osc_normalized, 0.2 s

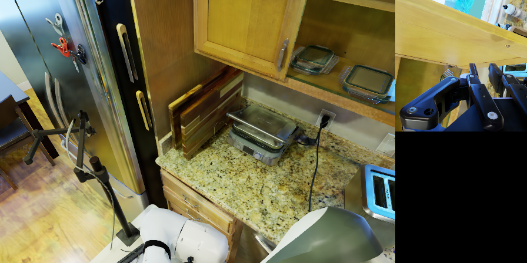R 217 -439 712, 92 -23 -32, -38 -23 -90, 18. Camera -203 -220 1051, 55 45 -70, 62 -78 -1

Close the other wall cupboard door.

[0.016, -0.254, 0.000, 0.181, -0.037, -0.093, 0.58]
